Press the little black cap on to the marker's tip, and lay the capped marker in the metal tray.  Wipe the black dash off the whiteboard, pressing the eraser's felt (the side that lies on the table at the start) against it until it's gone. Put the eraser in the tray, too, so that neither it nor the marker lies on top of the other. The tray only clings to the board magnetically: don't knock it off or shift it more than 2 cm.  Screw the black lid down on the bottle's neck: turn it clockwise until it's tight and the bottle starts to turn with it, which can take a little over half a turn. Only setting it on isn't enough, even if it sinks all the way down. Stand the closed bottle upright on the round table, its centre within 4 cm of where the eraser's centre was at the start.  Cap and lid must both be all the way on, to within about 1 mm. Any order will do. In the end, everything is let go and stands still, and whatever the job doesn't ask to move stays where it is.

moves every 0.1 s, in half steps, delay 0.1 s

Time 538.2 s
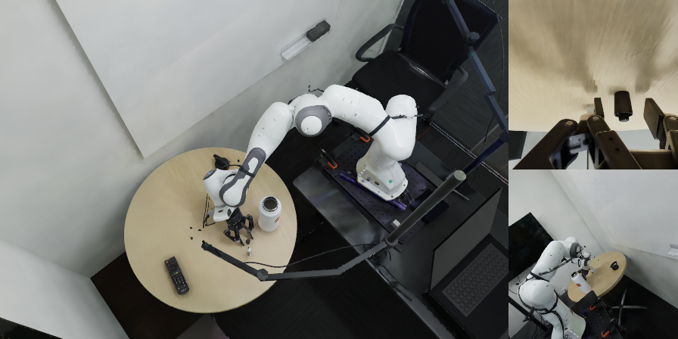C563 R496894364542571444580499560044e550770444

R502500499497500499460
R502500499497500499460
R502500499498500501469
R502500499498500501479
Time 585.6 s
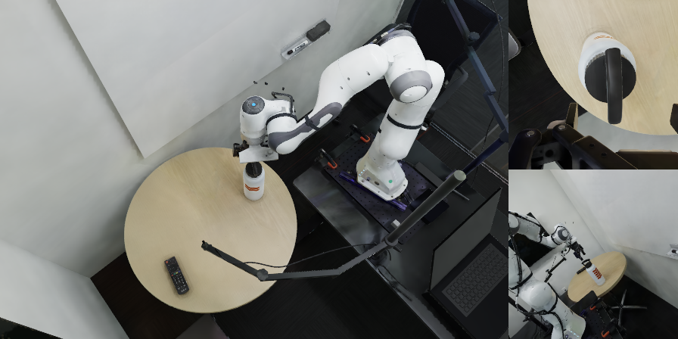C563 R501821427498600502401499486087e607700435

R507474492494496496500
R507478490494496496500
R507482490494496496500
R507484490494496496500
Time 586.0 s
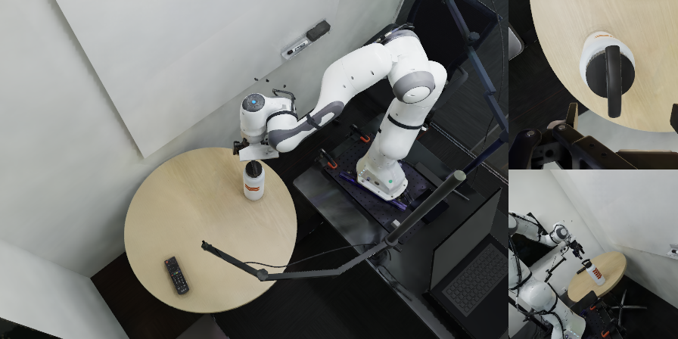C563 R501819427498600502401499486087e609699434

R507486490494496496500
R507486490494496496500
R507486490494496496500
R507486490494496496500
R506488493
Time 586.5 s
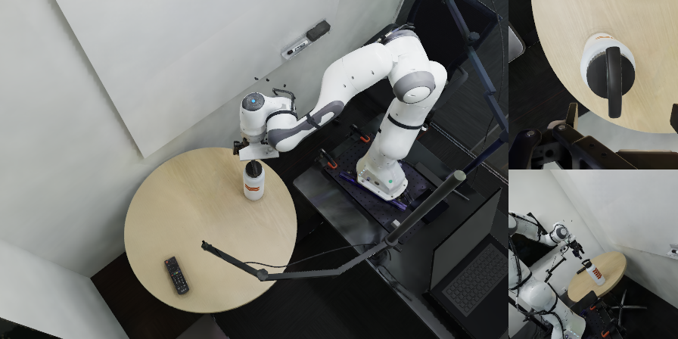C563 R502818426499600501401499486087e609699434

R503492496
R502496499
hold
hold
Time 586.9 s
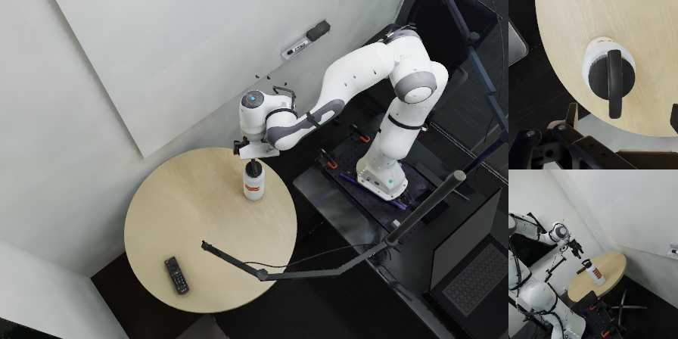C563 R502816426500600499401500484087e610699434

hold
hold
hold
hold
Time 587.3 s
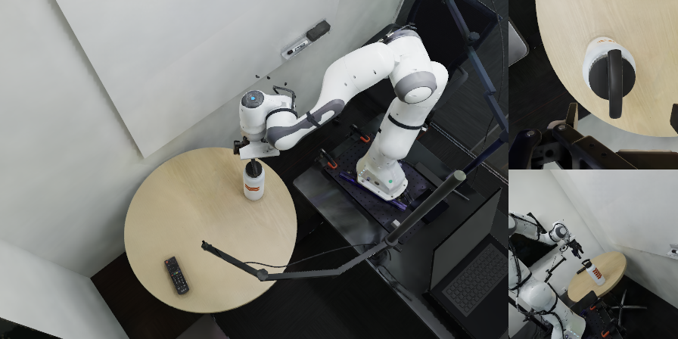C563 R502816426500600499401500484087e610699434

hold
hold
hold
hold
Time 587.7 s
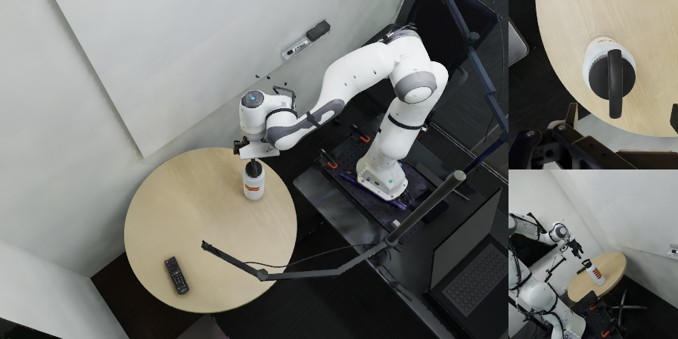C563 R502816426500600499401500484087e610699434

hold
hold
hold
hold
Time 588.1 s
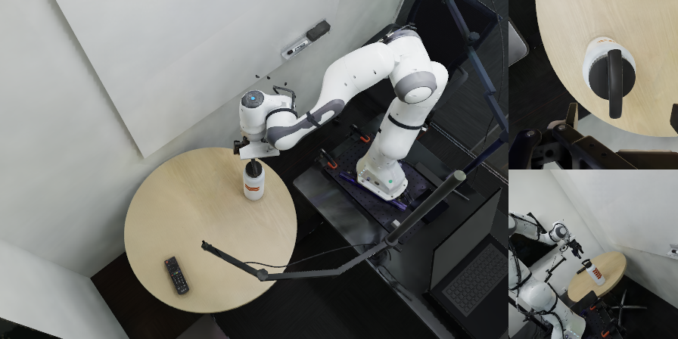C563 R502816426500600499401500484087e610699434

done
